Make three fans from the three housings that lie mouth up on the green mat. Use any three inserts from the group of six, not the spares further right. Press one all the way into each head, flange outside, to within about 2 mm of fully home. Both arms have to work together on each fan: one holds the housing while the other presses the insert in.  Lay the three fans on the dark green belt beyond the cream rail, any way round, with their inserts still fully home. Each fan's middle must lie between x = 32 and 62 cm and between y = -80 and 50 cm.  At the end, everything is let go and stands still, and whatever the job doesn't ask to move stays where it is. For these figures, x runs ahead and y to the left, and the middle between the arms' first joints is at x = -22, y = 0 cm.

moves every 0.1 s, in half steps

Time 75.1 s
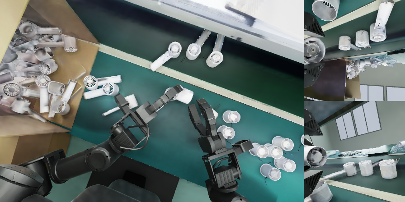C585 R534653262467513594486597482073e554628117 L519654273574533559526405520056e397646194

R538518466518480477500 L491494493510502519490
R535522476518480477500 L491498493509502520490
R532518484520480476500 L492498492508502518490
R529516487522478475500 L493496494510502518490
R525514492522478475500 L495498493510502519490
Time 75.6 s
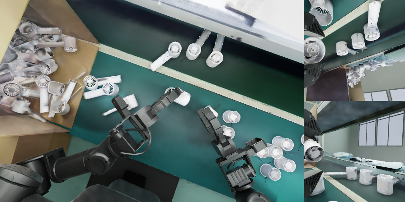C585 R540656256451503587508600501073e568623120 L516653272568540561543410512056e397646195

R521512498522480475500 L495498493510502519490
R512508502523478477500 L494498492510502519490
R504508505523478477500 L492498492509502520490
R496506511522478475500 L495498493509504520490
R487504514521478478500 L493494494510502519490
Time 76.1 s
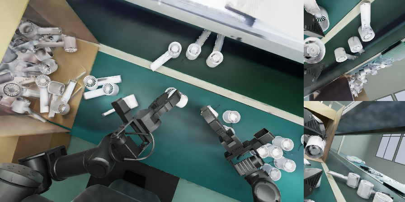C585 R541657257435498576526593525073e577624129 L515654270561547563559419504056e397646197

R482500519523478477500 L493496494510502519490e504502500
R480500519523478477500 L494498492510502518490
R479498522523478477500 L493496494510502518490
R479498522525480476500 L495498493508502518490
R477498523525480478500e507516547 L496496495510502519490
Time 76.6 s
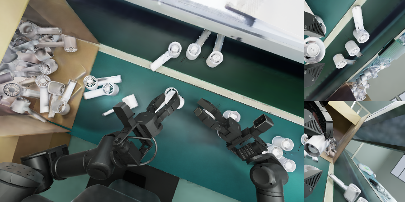C585 R535658261421499561537579549073e582627140 L513654268553552567572431496056e398647199

R476500521524478479500 L494496496510502519490
R477498523524478479500 L496496495510502518490
R477498523525478476500 L495496498510502518490
R476498521525478476500 L495496498509502520490
R476496521524478479500 L496494500510502519490
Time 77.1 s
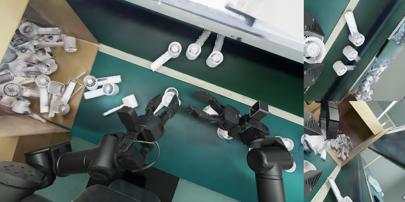C585 R529658265410505544539558572073e584629152 L511654267545555571584446489056e400648202

R476498521524478479500 L498494501510502518490
R476500521524478479500 L496496502510502519490e520506491
R480504519524478479500 L497494503510502519490e523506488
R484508518525478476500 L493498505508500518490
R487512514525478476500 L495498509508500518490
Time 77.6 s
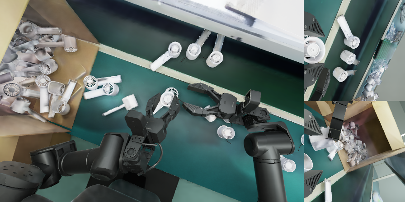C585 R524660269405516528532534589073e584630164 L509653268536556575592463484056e405649202

R486514513524478479500 L497494508510502518490
R489522511524478479500 L497494508510502519490e525506487
R492526508523478477500 L496496511510502519490e528506479
R496528506523478477500 L495498509508500518490
R498526505522480480500e486508534 L494500511508500518490
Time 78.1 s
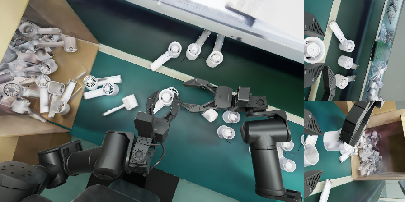C585 R522666270406531514517509598073e583630173 L508653270527555579596482480056e410650202

R498518505514488487500e487508521 L499496509507500510490
R498514505511490491500 L498498505506500508490e519502479
R499516503512488488500 L497500503505500511490e522502471
R497514503511490489500 L496502502502500510490
R499512503509490492500 L496500506503500507490
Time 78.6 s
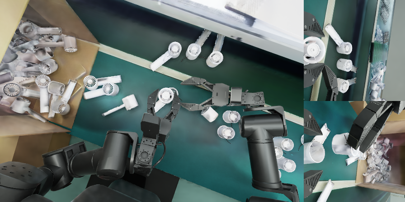C585 R522670271408539508508497600073e581631178 L508653271523554581597491478056e414651200

R501514502509490492500 L497498508504500509490
R499514503509490490500 L497498508505500511490e521502482
R498514501511490489500 L499496507507500510490e521500478
R498508501507494495500 L496502502502498506490
R498504501
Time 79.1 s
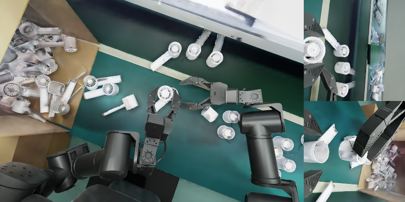C585 R522672272411545505501490599073e581631181 L507652273519552583598499478056e417651198

hold
hold
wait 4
R494512501
R485526500
R480534500
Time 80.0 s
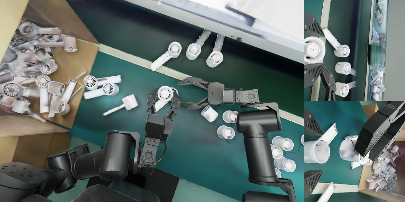C585 R520675272411545505500489599073e579632182 L507652272519552583598499478056e417651198

R478534501
R477534501 Le507498482
R477534501 Le508498479
R478528501
R479524502
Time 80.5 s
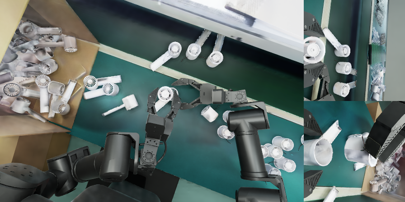C585 R515682272411545505500490599073e575634184 L507652272519552583598499478056e418651196

R487514501500500500460
R496506500500500500460
R503502501502502499460 L515508509
R503502501502502499460 L532518513
R502502499495500504460 L535522516
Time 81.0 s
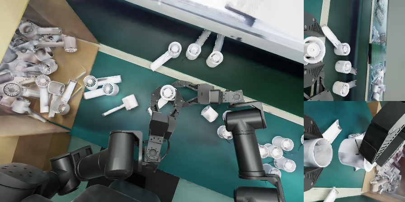C585 R513684272410544505500490599057e574634185 L511655274519552583598499478056e420651197

R502504499492500508460 L532520513502502499490
R503504503493500509490 L526516511
R502502504494500507490 L520514507
R502502504495502504490 L515506504
R502502504495502504490 L510508502
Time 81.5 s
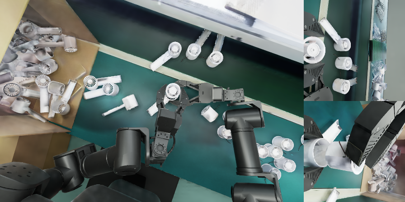C585 R514684273408539503501495600057e572635188 L515658276519552583598499478056e423652199

R503504501495500504490 L509510501
R503504501495500504490 L506512499
R501504502494500507490 L506512499e494502516
R501504502494500507490 L505512502e493502518
R501504502495502504490e507492510 L505512502
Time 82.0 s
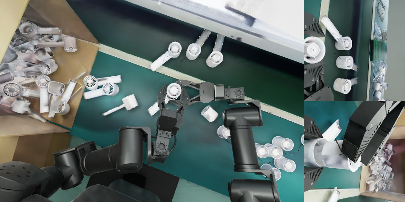C585 R514684273406534501501499600057e570635190 L517661277519551584598499478056e422652201

Re511492504 L504506498
R504502498 L502502499
R504502500
R504502500
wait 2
L501506497
L500512496
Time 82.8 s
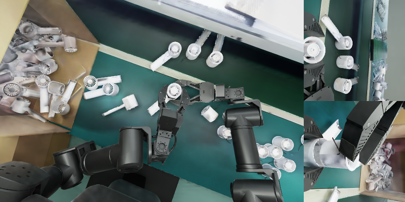C585 R514684273406534501501500600057e571634191 L517662277520551584597499478056e422652201

L500512496
L500514496
L500516496
L500520496
L498520496
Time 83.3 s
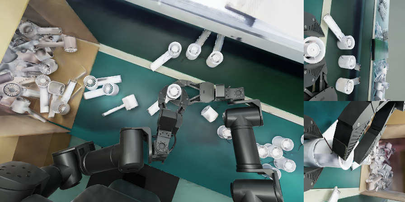C585 R514684273406534501501500600057e571634191 L517665277520551584597499478056e421652201

L498518496e489500511
L498518496e490500513
L502516499
L502518499
L502518499
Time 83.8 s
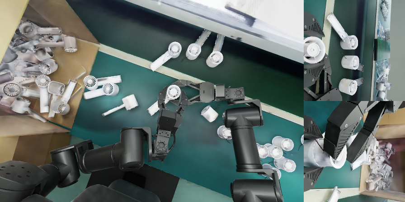C585 R514684273406534501501500600057e572634191 L517669276520551584597499478056e419652202

L499516498
L499516498
L499518498
L498518496
L498514496500500500514
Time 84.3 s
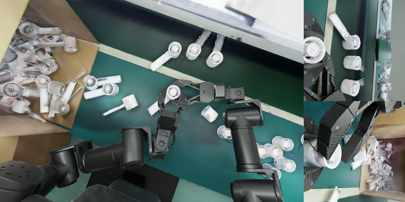C585 R514684273406534501501500600057e572634191 L517672277520551584597499478056e418652202

L498510496500500500509e494500511
L498506496500500500507e497500512
L502500499
L502496495
L498492490
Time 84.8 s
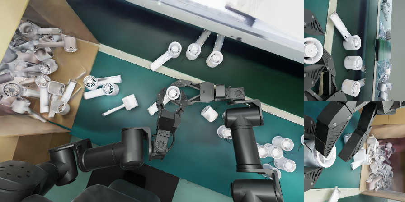C585 R514684273406534501501500600057e572634191 L517672276520551584597499478063e418652204

L499488487
L499490487
L499492487
L499492492498500501460
L500494496498500501460
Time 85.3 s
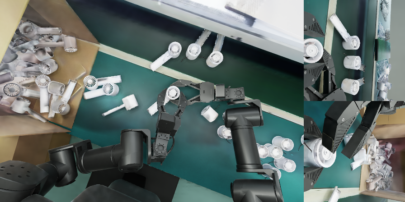C585 R514684273406534501501500600057e572634191 L516670274520551584597500477047e417652203

L501498497500500500460
L500504500500500500475
L501510497500500500487
L499516498500500500494
L499520498
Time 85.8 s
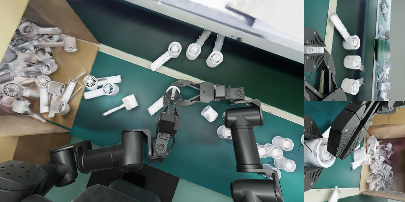C585 R514684273406534501501500600057e572634191 L517671274520550584597499478014e417652203

L499520498
L500518496
L498520496
L498522494
L498522494
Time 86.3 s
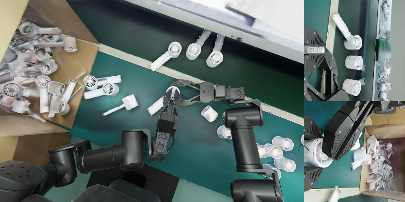C585 R514684273406534501502500600057e572634191 L517673275520550585598499478014e417652203

L498522494
L500500500500500500500
hold
hold
hold
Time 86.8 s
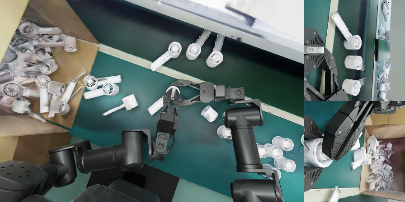C585 R514684273406534501502500600057e572634191 L517673275520549585598498478013e417652203

L500484500
L500466500
L501442502
L503432501
L503454503
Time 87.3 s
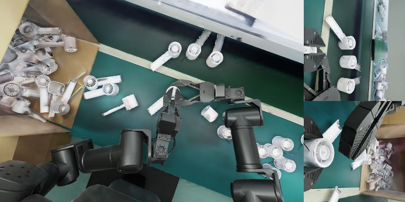C585 R514684273406534501502500600057e572634191 L517664274520550584597499478013e419652204

L502480504
hold
hold
hold
hold
R500482500 L499486509500500500540
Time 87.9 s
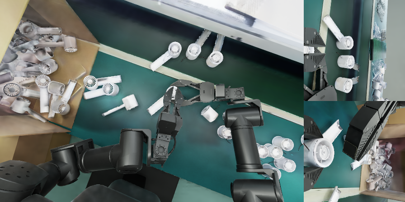C585 R514684273406534501502500600057e572634190 L517662275520550584597499478017e420652204

R503464501500502500490 L500472515500500500540
R514446507503512501490 L499460522501498497540
R523438514503520503490 L499460522501498497531
R533442512503524503490 L498464520502500499520
R536446513503526503490 L499466518502500499511
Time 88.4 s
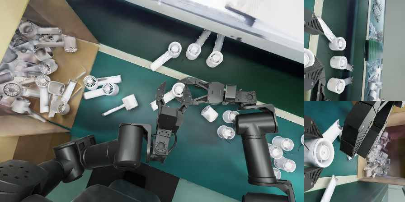C585 R521674276408535516517501599057e580631180 L516654279520549585597499478068e423652206

R543456514502528504490 L498480512e516500491
R546462517502530504490 L501490506e510500487
R549472518501530502490
R551476517501528502490
R554482518503528503490
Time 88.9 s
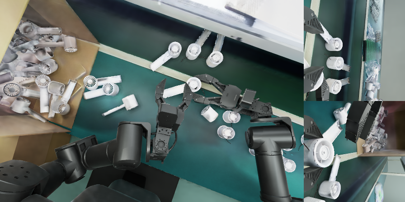C585 R535669281415535540543501590057e586628168 L516652281520549585598499478070e424652205

R554486520503528503490
R552490519501528502490
R553488521501528502490
R553488521502528504490
R554488520502528504490e492506475
